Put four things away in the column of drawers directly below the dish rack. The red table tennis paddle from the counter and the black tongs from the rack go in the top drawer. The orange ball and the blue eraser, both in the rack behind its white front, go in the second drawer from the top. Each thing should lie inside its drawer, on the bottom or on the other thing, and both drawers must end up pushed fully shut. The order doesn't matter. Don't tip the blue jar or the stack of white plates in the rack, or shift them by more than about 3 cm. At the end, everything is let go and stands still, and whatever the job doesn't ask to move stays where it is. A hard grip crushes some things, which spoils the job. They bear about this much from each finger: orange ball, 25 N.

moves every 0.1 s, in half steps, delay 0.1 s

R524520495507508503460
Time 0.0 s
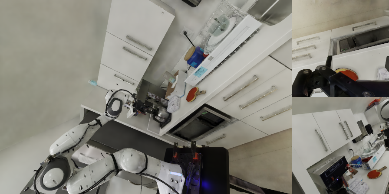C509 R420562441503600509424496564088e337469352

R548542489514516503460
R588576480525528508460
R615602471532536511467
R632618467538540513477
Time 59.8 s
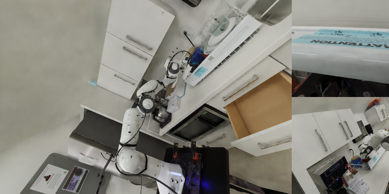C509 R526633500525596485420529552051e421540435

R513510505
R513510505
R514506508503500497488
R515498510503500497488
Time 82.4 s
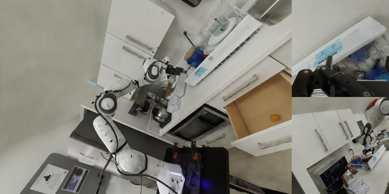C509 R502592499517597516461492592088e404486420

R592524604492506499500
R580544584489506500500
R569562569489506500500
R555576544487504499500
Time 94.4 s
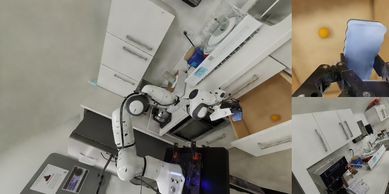C509 R487682424506599508420500561049e435520402

R518704529506494496490
R518686529506496496490
R517670528506496496490
R519634527506498496490
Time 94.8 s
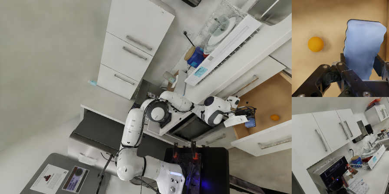C509 R487710425505600508419500559049e438546402

R517604526506498496490
R515576526505498498490
R514560525
R509538525
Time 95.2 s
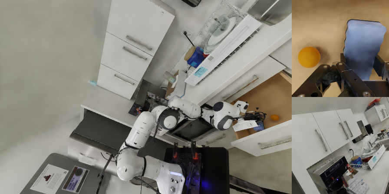C509 R489726425508599509419501559049e435564402

R505520524
R501508524
R499502523
R495498522503498503517
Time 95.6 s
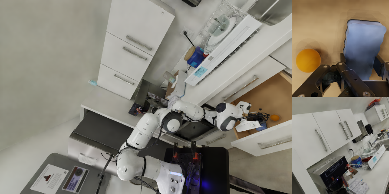C509 R490730425509599509419502559049e434569402

R494498521503498503517
R492498519503498503517
R493498512503500503510
R495498507
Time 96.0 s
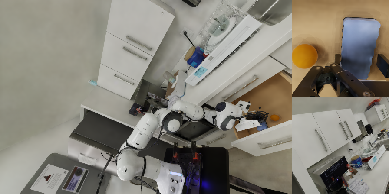C509 R490729428508599510418501557066e434569402

hold
hold
hold
hold
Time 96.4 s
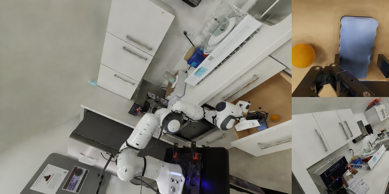C509 R490729428507599511418500558066e434569401

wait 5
R499466497
R497432497504498502500
R494378493506496502500
R494330489509496504500
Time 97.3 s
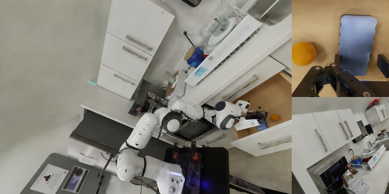C509 R490727429507599512419499558066e435566400

R487298480509492504500
R475282471511490505500
R459300431511488505460
R443328397513486505460
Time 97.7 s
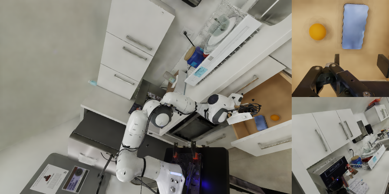C509 R494703428506598517418495558064e440545392

R430366353515484506460
R425396327515484506460
R427424313517484507460
R433440313517484507469
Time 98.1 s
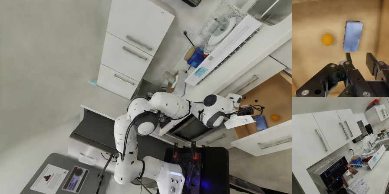C509 R488685408502597524416489553026e438526369

R444468318517484505479
R457490325518484503490
R469528354516486502500
R480562384515488500500
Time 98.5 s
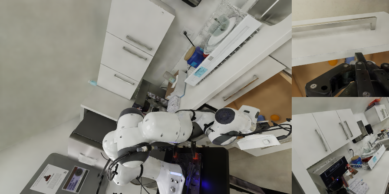C509 R480681377497595531414482548000e429523342

R498616436512490498500
R511662479510492497500
R517676507506494496500
R518678514503494497500
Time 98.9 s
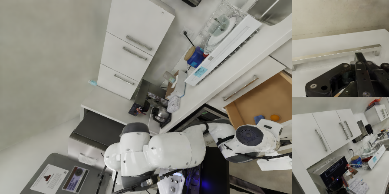C509 R477693364495593536413478545000e423534330

R520638515499494497500
R526600515497494497500
R530558521497494497500
R531530524495494496500
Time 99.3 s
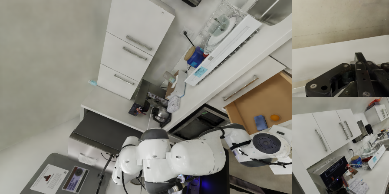C509 R478711368495592539414477545000e425552332

R530516527497494497500e528512544
R528510531497496497500e528506544
R535508553500498494500
R546506577503496488500
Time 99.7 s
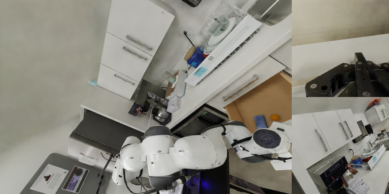C509 R481713371495593538413478544000e427554336

R562506614506498481500
R578506644508500475500
R588504667511502472500
R593504680512504470500
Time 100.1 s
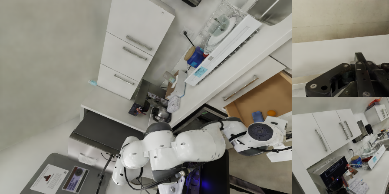C509 R486713381500592539411482542000e429556341

R593504680514504471500
R590502677514506471500
R587504669512506470500
R586506660511508472500
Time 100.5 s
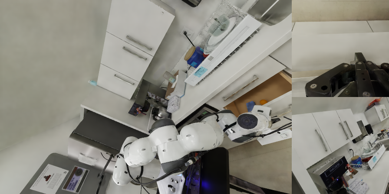C509 R497712405511589544409490541000e432563350

R581508647507506477500
R575510634505506483500
R565510611503506488500
R557510592501506492500
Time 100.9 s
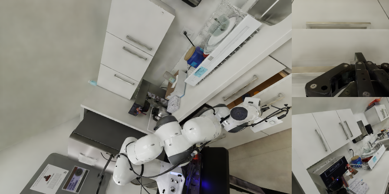C509 R506712425519586548409497541000e433570360

R549510576500506494500
R542510562500506496500
R535510551500504496500
R531510545
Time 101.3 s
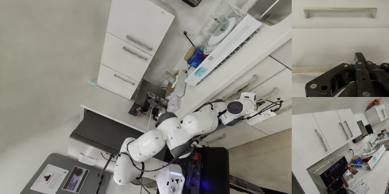C509 R512712435521585549410497544000e434573370

R527510539498498495500
R525510538498498495500
R523508533496498494500
R522508535496498494500
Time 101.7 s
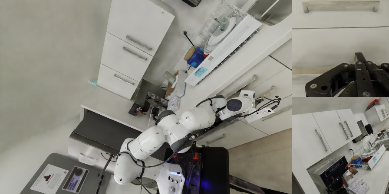C509 R514712439521585549411497545000e435574376

R519504534498496495500
R517500533498496495500
R516498530500496496500
R516496530500496496500
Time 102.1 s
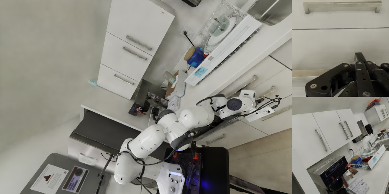C509 R515713440522585548411497545000e435574379

R514496529500496494500
R514496529500496494500
R514496529499498493500
R514496529500498494500
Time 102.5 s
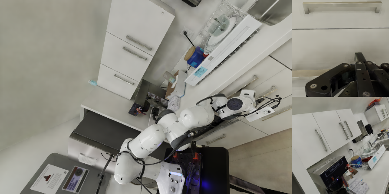C509 R515714440521585548410497544000e435574379

R501488503500498494500
R488480476499498493500
R468462435498498495540
R445448396500498496540
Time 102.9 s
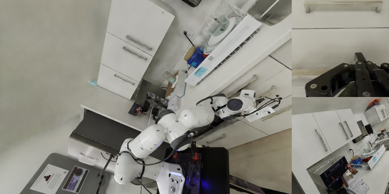C509 R515713439522585548411498545002e435573377

R429432376499496497540
R420418373498496499540
R424420400498494499540
R431430431496492500540
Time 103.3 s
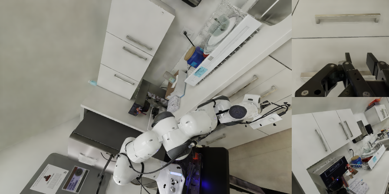C509 R511706422524584549411499547038e435565361

R444452467494492500540
R457472489494492498535
R470486501493494497526
R477494499493494497516
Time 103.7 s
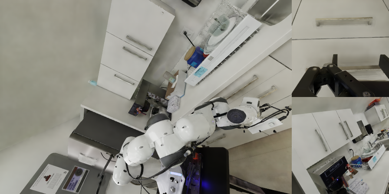C509 R506699416523584550411497545077e435557352

R483496495493496497506
R486498492493496497500
R488498493494496498500
R490500492
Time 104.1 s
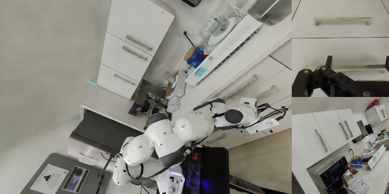C509 R504699416523584549410499544088e435556351

R493502491
R497502492
R500502496
hold
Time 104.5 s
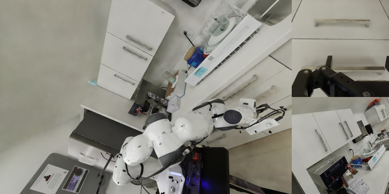C509 R503698415523585548410500543088e435555351

hold
R501502503
R500502504
R500502504
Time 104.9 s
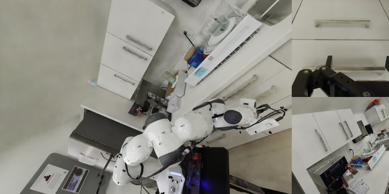C509 R503698415523585548410500543088e435555351

R500502504
R501502503
hold
hold
hold
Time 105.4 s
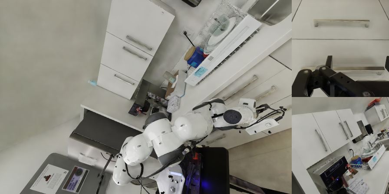C509 R503699415522585548410499543088e435555352

hold
hold
hold
hold
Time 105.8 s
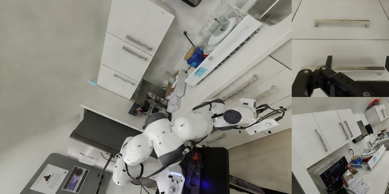C509 R503699415522585548410499543088e435555352

hold
hold
hold
hold
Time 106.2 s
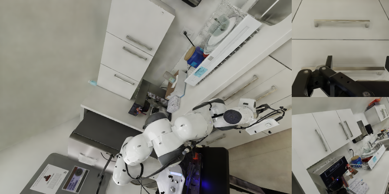C509 R503699415523585548410500543088e435555352

hold
hold
hold
hold
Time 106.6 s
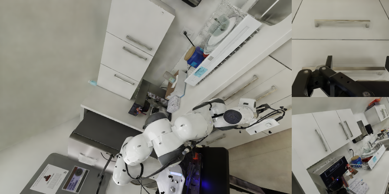C509 R503699415523585548410500543088e435555352

done
